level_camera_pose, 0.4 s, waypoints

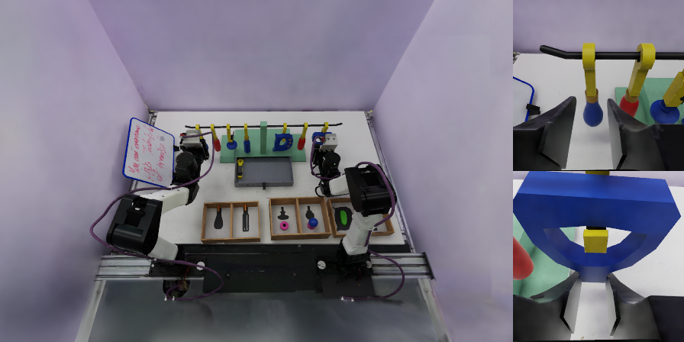R 263 872 638, -2 18 98, 100 0 2, 26. L -234 759 600, -1 -1 100, 100 0 1, 36. Camera 950, -1 86 52, 100 1 0
R566718409498518598600500502026 L441690400499499600600500501036

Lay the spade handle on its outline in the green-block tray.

R566714410498518598600500502000 L441690400499500600600500501036
